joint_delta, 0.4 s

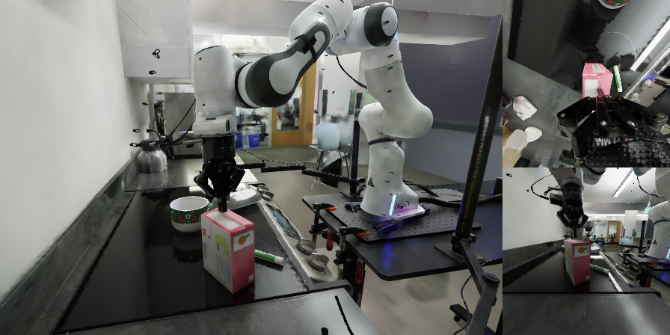R joints 11 24 9 -102 3 126 -102, 612 225 170, -3 8 -100, -88 -48 -1, 0. Camera 669 810 418, -20 -95 -25, -98 21 0

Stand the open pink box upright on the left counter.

R501498502513504485507540
